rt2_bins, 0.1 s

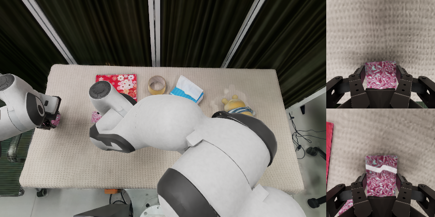R 446 178 24, 0 -3 -100, -95 -31 1, 53. L 452 471 31, 0 0 -100, -100 3 0, 55. Camera 168 10 878, 39 -3 -92, 3 -100 5

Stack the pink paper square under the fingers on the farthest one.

0 128 128 128 128 128 128 147 128 128 128 128 128 128 147
